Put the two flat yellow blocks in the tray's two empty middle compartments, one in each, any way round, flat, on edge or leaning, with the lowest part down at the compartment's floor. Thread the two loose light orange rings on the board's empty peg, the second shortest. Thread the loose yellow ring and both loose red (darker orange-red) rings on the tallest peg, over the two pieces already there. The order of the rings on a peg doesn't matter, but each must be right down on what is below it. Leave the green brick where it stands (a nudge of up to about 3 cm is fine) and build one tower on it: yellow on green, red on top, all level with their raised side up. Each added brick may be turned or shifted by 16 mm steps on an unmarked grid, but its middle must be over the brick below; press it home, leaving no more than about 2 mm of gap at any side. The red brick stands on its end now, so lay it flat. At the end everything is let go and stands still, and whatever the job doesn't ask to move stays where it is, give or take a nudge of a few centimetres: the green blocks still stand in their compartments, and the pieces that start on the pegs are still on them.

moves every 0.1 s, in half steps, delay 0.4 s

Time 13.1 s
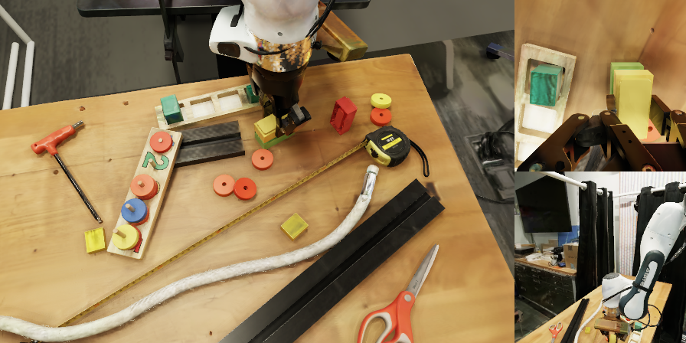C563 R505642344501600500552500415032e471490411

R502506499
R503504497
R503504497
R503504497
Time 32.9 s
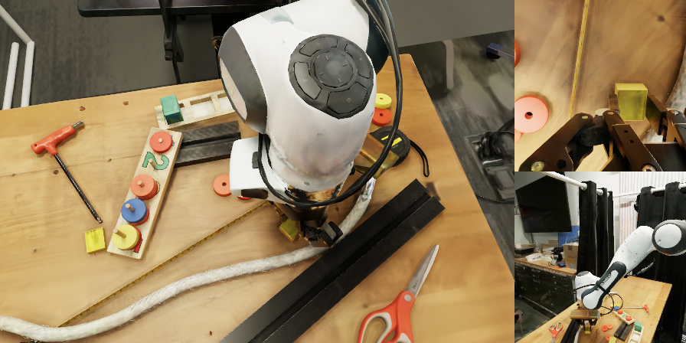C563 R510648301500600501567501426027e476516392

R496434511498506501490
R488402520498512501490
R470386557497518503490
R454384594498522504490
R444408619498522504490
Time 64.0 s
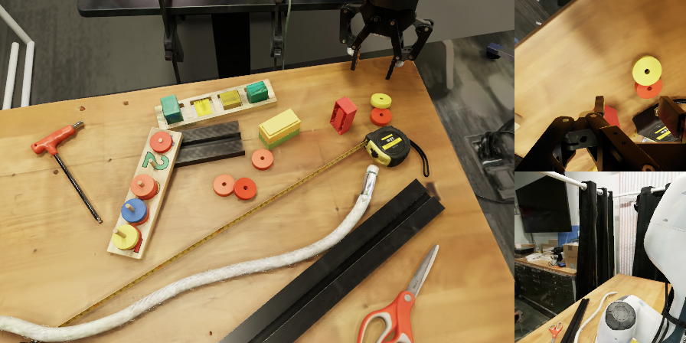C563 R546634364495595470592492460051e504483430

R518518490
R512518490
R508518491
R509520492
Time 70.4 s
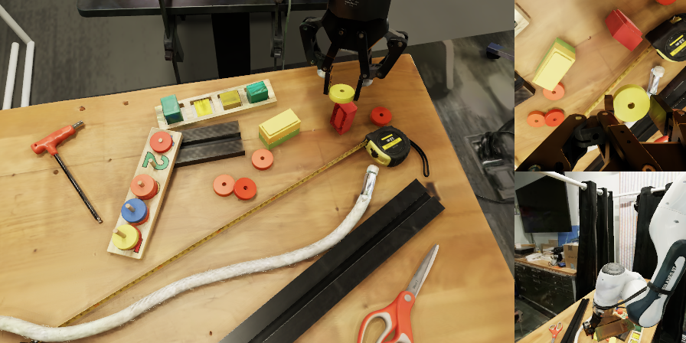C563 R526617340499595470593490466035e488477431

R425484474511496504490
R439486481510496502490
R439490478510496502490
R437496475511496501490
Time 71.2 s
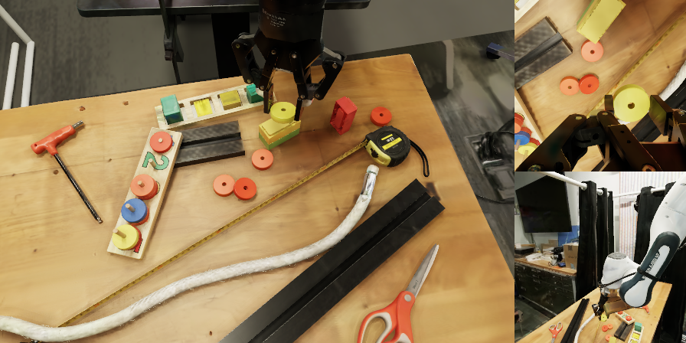C563 R503613329499596473593491465035e481477429

R436514462512496498490
R451512471512496498490
R448514470512494498490
R449516468512494495490
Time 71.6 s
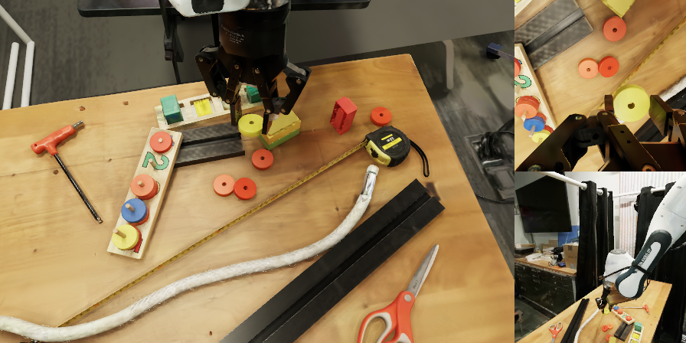C563 R494613324498597475593493465035e478478427

R439516463512494495490
R453514469512494495490
R451518468512494495490
R452520465513494494490
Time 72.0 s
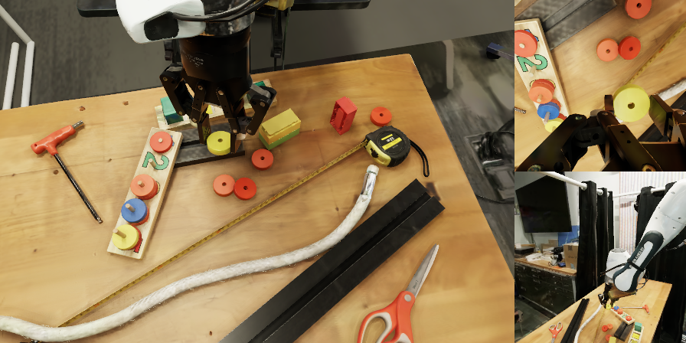C563 R483615318498597477593494465035e475481422

R445522460512496492490
R457518468510496494490
R456522467510494494490
R455526465512494492490
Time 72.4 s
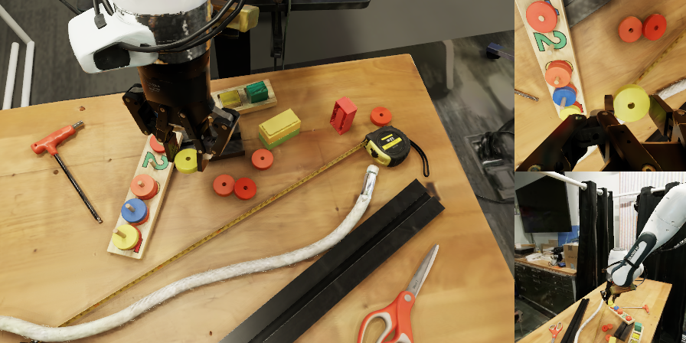C563 R473617312497598479593495465035e471484418

R447530459511494491490
R460524466511494491490
R466528469509494492490
R474528472509494492490
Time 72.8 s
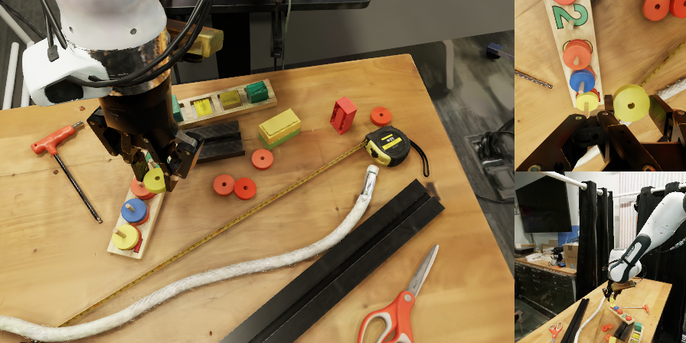C563 R463619306497598481593496464035e468488413

R479528476508494491490
R482524479508496491490
R486522483508496491490
R494516487508496491490
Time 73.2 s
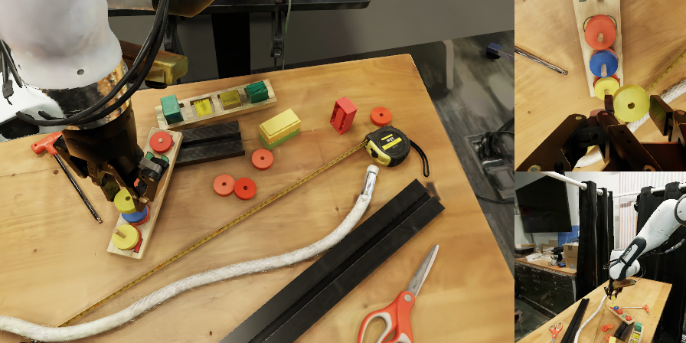C563 R453624300497599483593497465035e464494408

R501514492508494491490
R505514496508494491490
R507514499508494491490
R507516499507494489490
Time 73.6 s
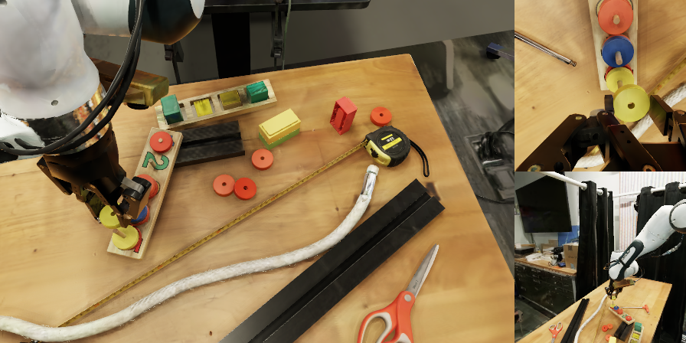C563 R448627297497599484593497464035e462498405

R507516499507496489490
R508514501507496489490
R511508504506496492490
R515504505506494492490
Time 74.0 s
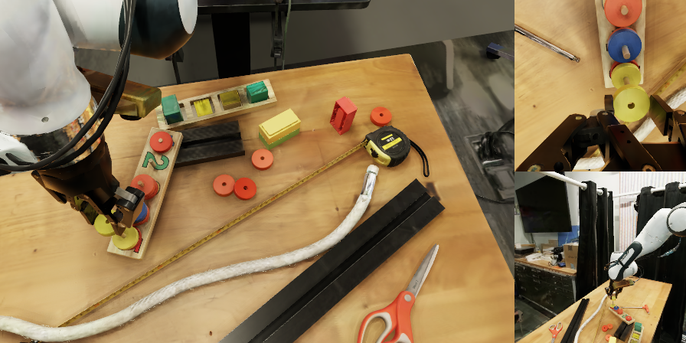C563 R446629296497599485593497464035e461501402

R516500507506494492490
R516498507505494490490
R516498507505494490490
R516498507505494490490
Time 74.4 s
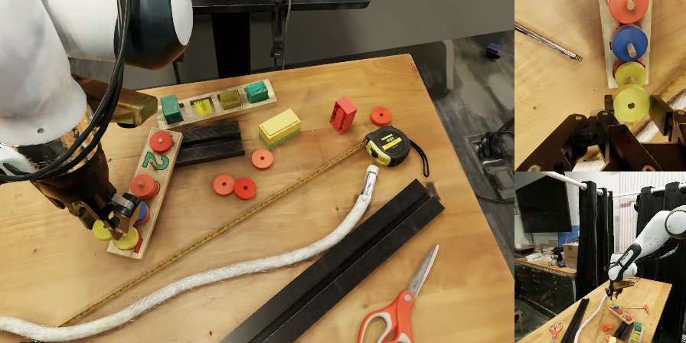C563 R445631295498599486593497464035e460502401

R514498507505496493490
R508498503503498495490
R505498503
hold
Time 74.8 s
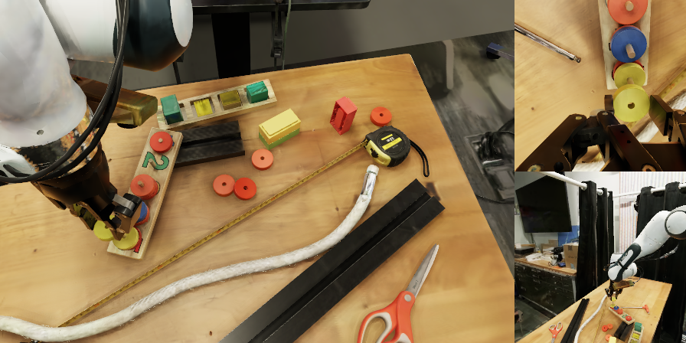C563 R446631295499599486594496465035e460503401

hold
hold
hold
R497502500
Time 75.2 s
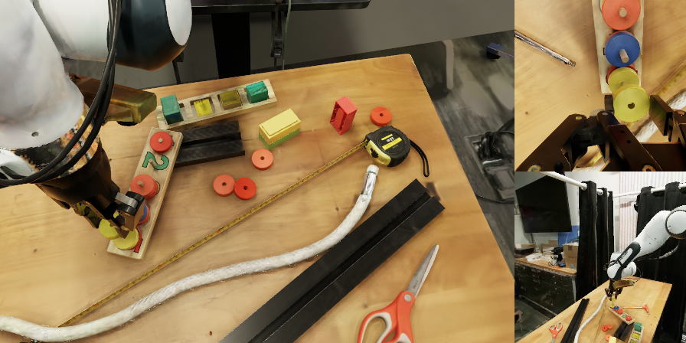C563 R448631296502599488594494466035e459503401

R494504500
R496506498
R496508498
R499508496
R499510496
R499508493
R499508493
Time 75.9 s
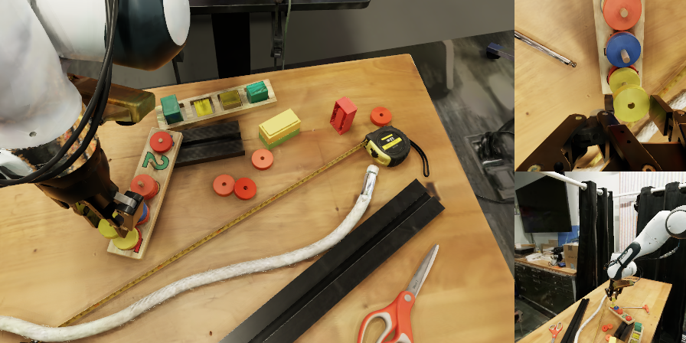C563 R447631296502599488594494466035e459503401

R501508492
R501508492
R501508492
R501506492
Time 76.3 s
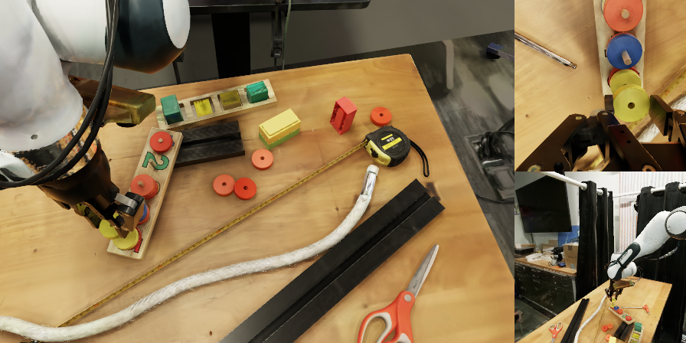C563 R447632296502599488594494466035e459503401

R500504494
R500504494
R500504494
R500504494
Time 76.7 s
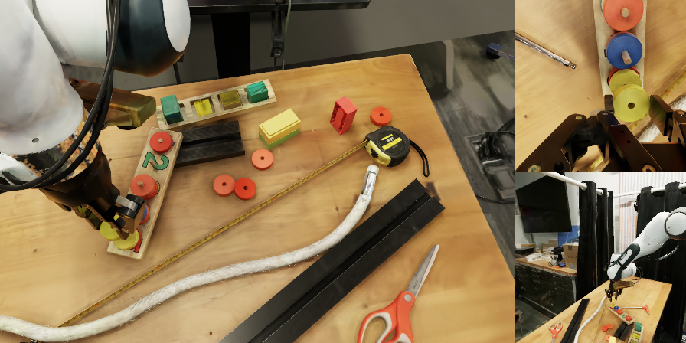C563 R447633295502599488594494466035e459504401

R499504496
R500502497
hold
hold
hold
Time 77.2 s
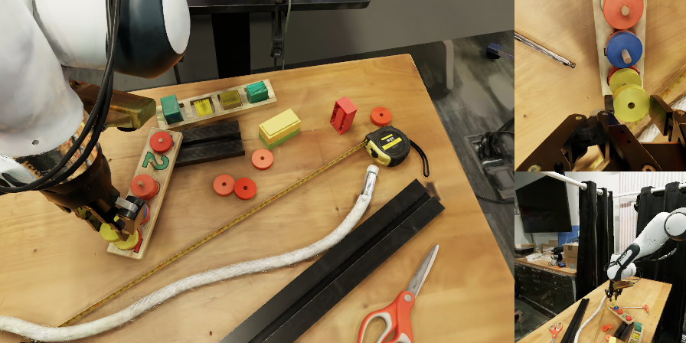C563 R447633295503599488594494466035e459504400

R500504500506500500490
R498510501513498497490
R498516501523498496490
R497520500527498495490
R499524496530498495490
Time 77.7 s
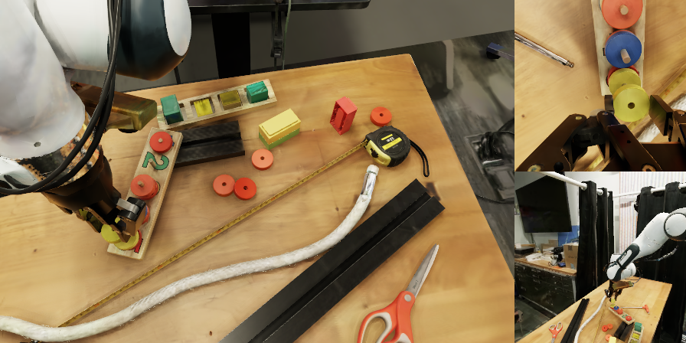C563 R448633295503599488594494466035e459505400

R499526496530498495490
R498522494523500496490
R496522493514500498490
R496522495507500499490
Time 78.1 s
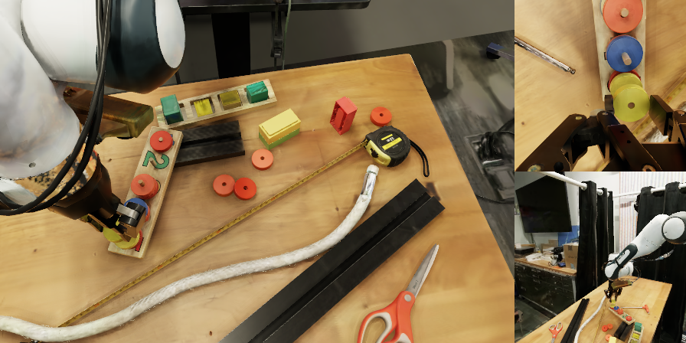C563 R448635296505600500594496466035e458509398

R496518498
R496514501
R494512502
R495506504
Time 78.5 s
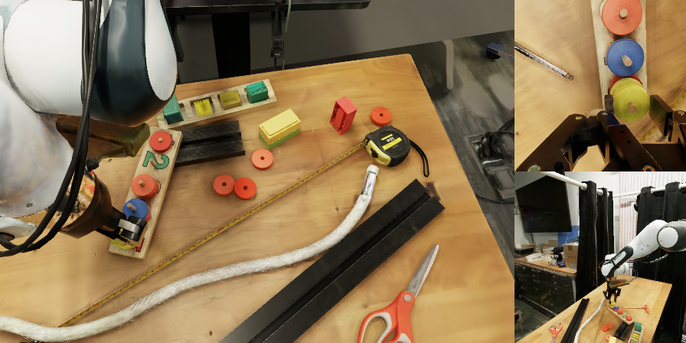C563 R448638295507599508594497467035e458515394

R495504504
R495502504
R495502504
R495502504
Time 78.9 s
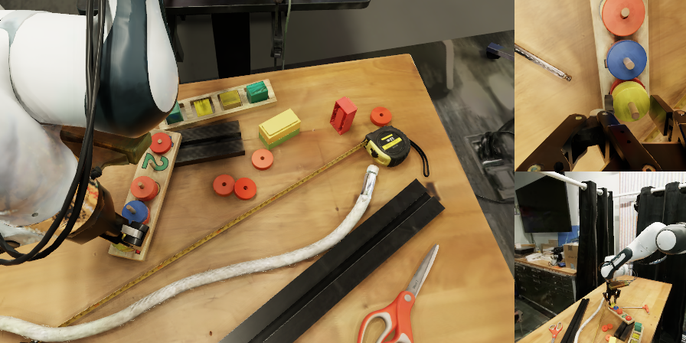C563 R448640295507599509594497467035e458517393

R495502504
R495502504
R495502504
R495502504
R495502504
R497502503
R497502503
hold
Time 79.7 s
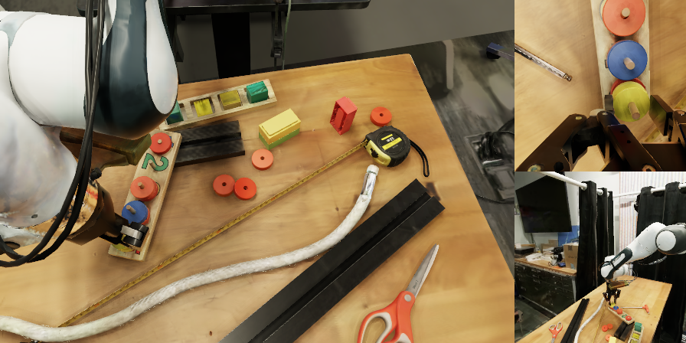C563 R448640295507599509594497467035e458517393

hold
R498502501500500500514
R498502501500500500514
R498502501500500500514
R500500500500500500510
R503496497
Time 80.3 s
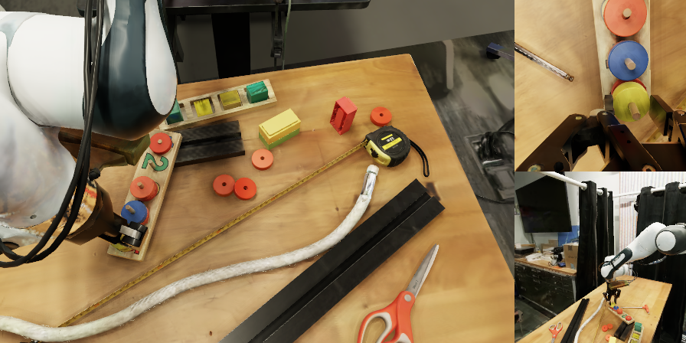C563 R448640295507599510594497466035e458518393

R505492496
R505492496
R505492496
R504494499
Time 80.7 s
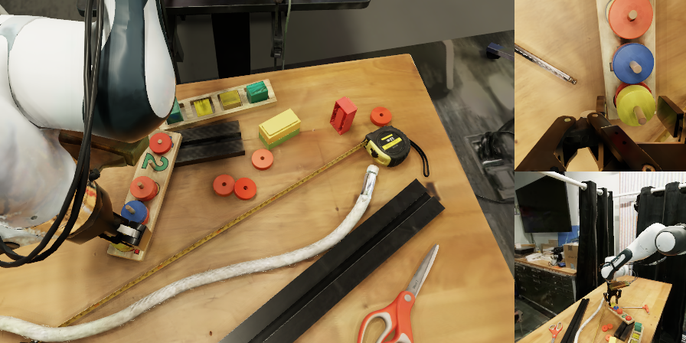C563 R447642296506599511594498466049e458518393

R503496500
R503496503
R501496502
R501480502
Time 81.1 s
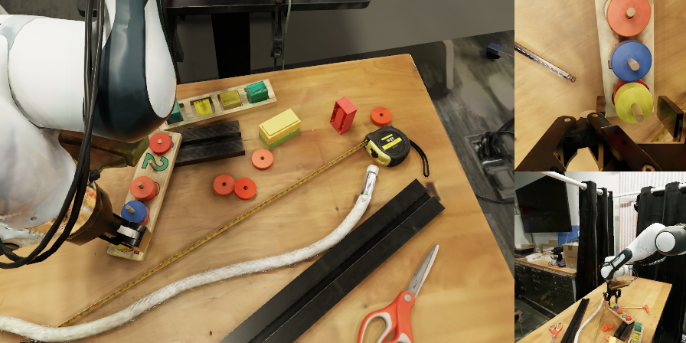C563 R447641295506599510594497467049e458518393

R500462500
R503434500
R505410503500500500500
R528388518500496500500
R551374535
R583384558500494500500
R603396578500494503500
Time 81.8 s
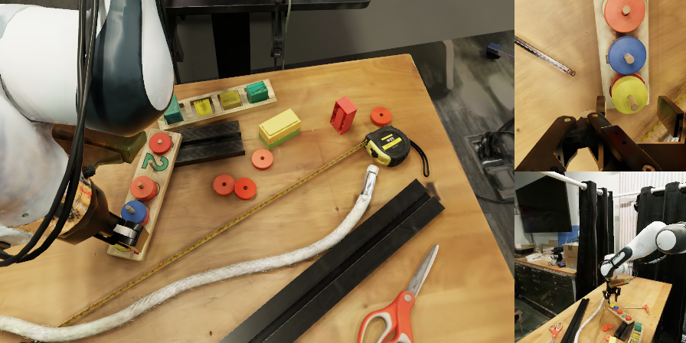C563 R447636294506599509594497467049e459515394

R604424585
R597448586500498503500
R584462580
R553480560
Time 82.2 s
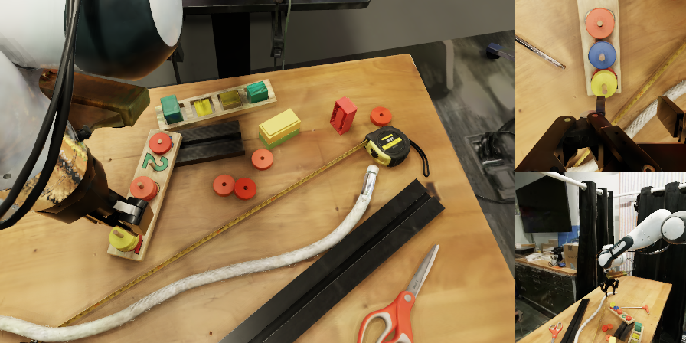C563 R457617295506600508596496471049e463504400

R553484552495504504500
R558486550494504502500
R571486552493502504500
R558488543493502504500
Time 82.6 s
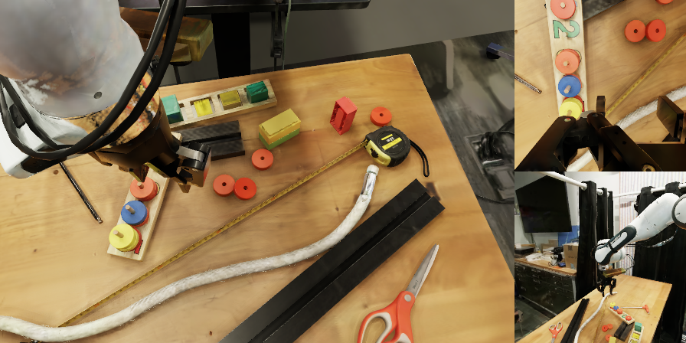C563 R472609305505599510597497475049e468493408

R562488545493502504500
R563488546493502504500
R571490550493502504500
R555492540493502504500
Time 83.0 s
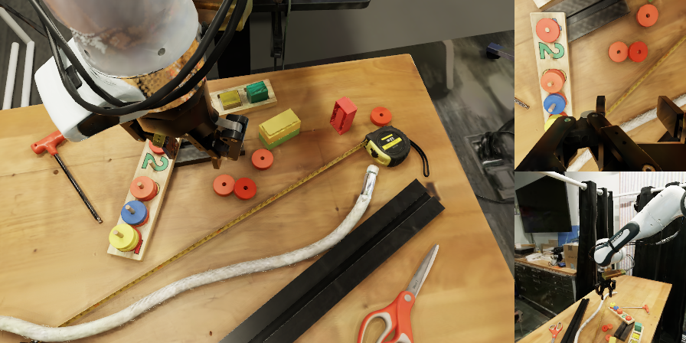C563 R480608311505599509597498476049e471489412

R559494542493502504500
R560496543493502504500
R569500547493502504500
R554500538493502504500
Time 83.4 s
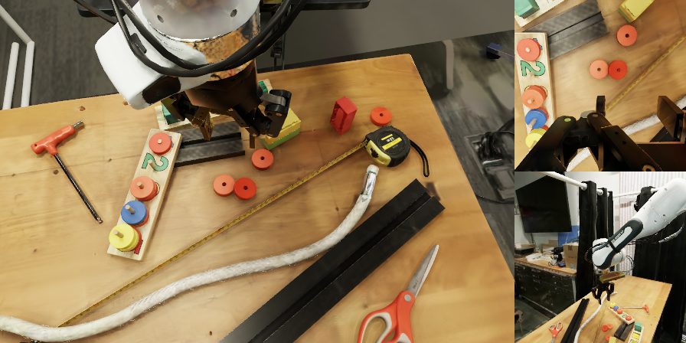C563 R492607318504600509598498478049e475485417

R557502539493502504500
R561504540491502502500
R569506544491502502500
R554504535491502502500
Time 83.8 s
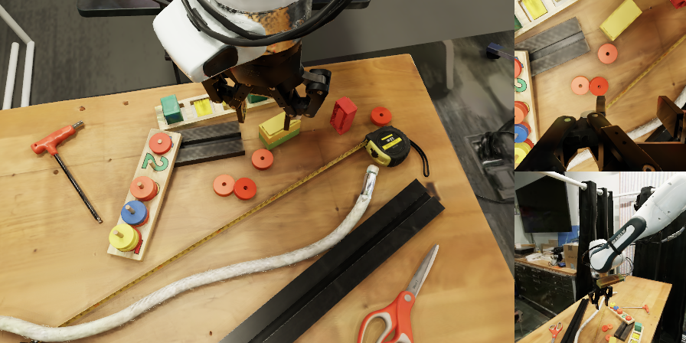C563 R501607323504600509598498479049e477483420

R557506536493502504500
R558510537491502505500
R568514542491500505500
R554512533491500505500
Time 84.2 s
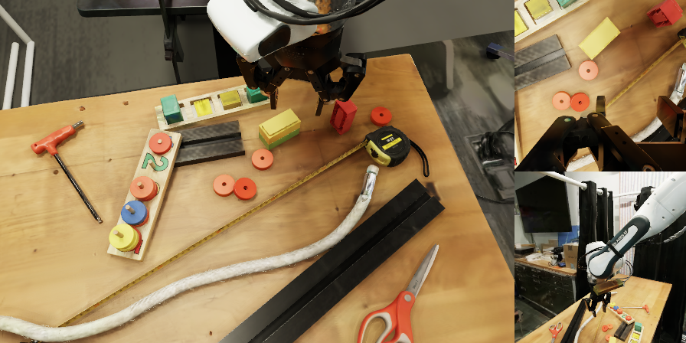C563 R511608329504600508598498481049e480481422

R554516533491500505500
R553520531490500503500
R561526535490500503500
R547522528490500503500
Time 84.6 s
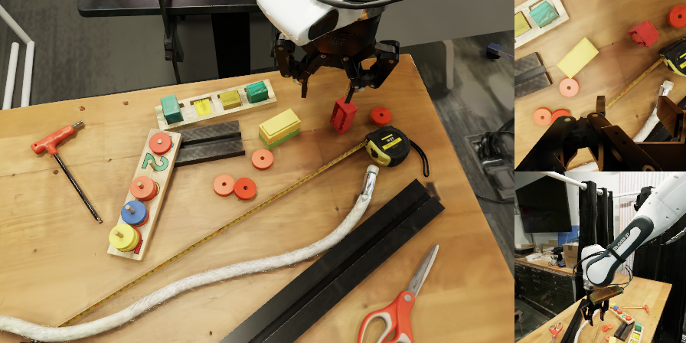C563 R521610335503600508598498482049e483480424

R552530527491500505500
R555540527490500503500
R563550528491500502500
R552546521491500502500
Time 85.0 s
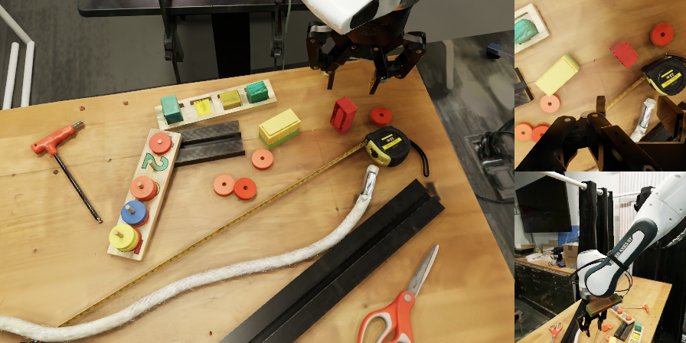C563 R531613341503600506599498484049e486480425

R551556517493500501500
R550564515493498501500
R554574517493498501500
R543562511493500501500
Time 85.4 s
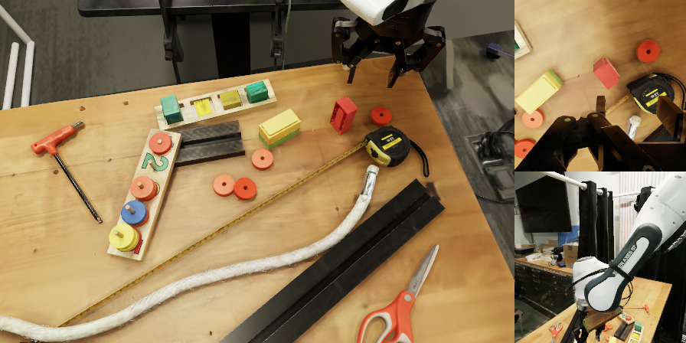C563 R539617347502600505599499485049e489481425

R535564507493500501500
R524562498493500501500
R519560492491500502500
R518556490493500501500
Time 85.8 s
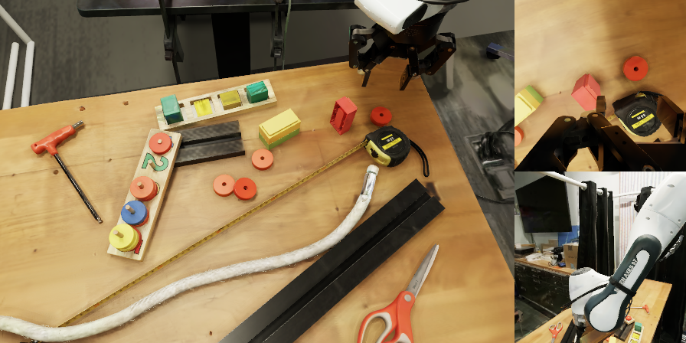C563 R546625351501600504599500487049e493484422

R519548489493500501500
R518538487493502501500
R515532484493502501500
R511528482493502501500
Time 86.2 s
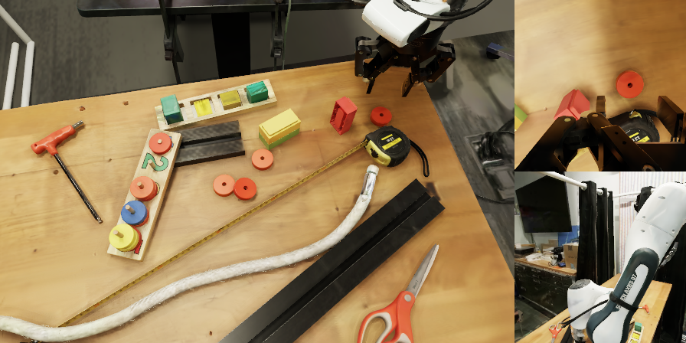C563 R549633354500600504599500489049e496487418

R510528484493502501500
R510530484493500501500
R510530484493500501500
R510526484493502498500
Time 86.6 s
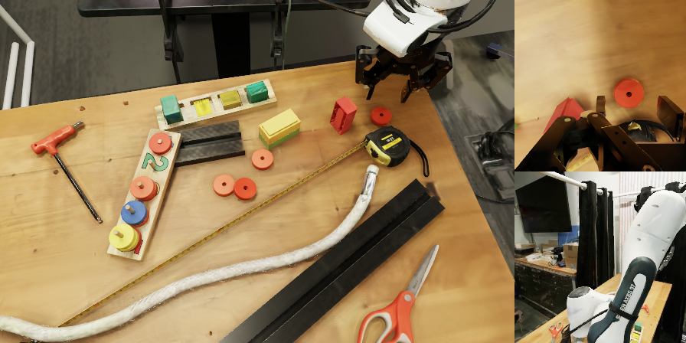C563 R551638355500600504599500489049e498490416

R510520484493502498500
R508514485494502500500
R508510485494502500500
R508508485494502500500
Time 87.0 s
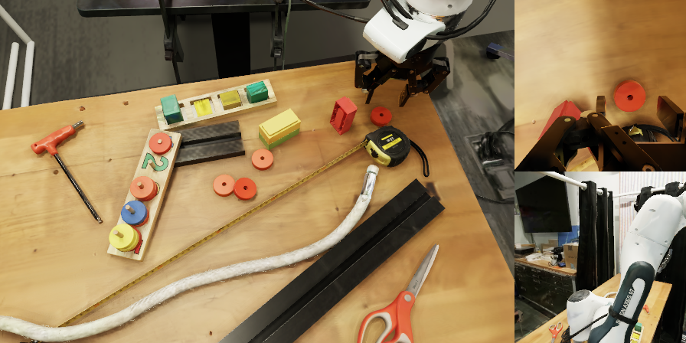C563 R551641355500600503599501490049e499492415

R508508485494502500500
R505510488
R503508492
R502506496
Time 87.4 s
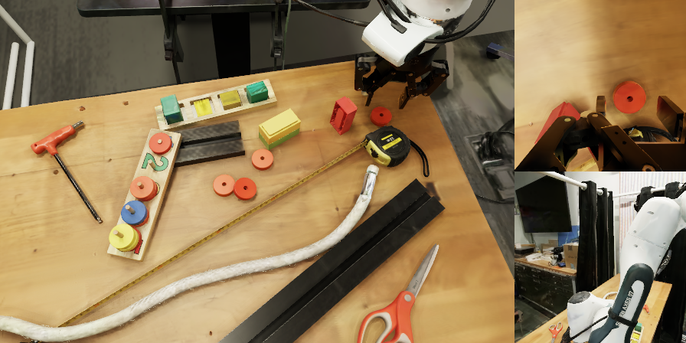C563 R551642354500600503599500489049e500493414

hold
hold
hold
hold
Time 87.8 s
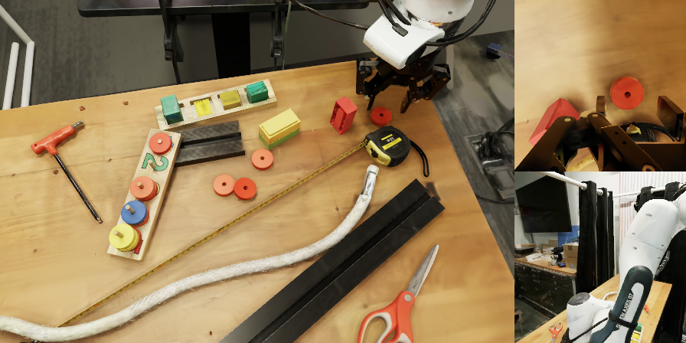C563 R552643353500600501599500489049e500493413

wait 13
R500508503
R500516503
R500520503
R501526504
R503530503
R503532503
R503528500
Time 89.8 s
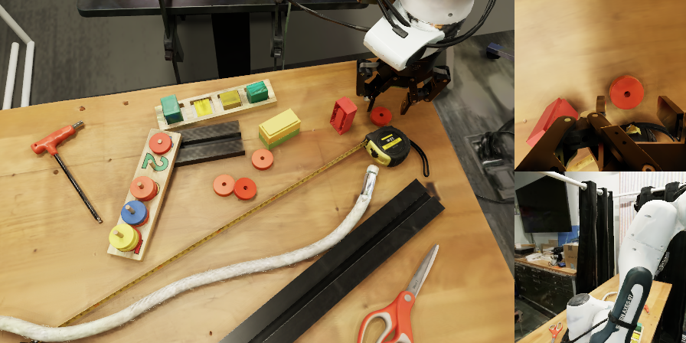C563 R552643353500600501599500489049e500494413

R504528499
R504528499
R506524498
R506520498
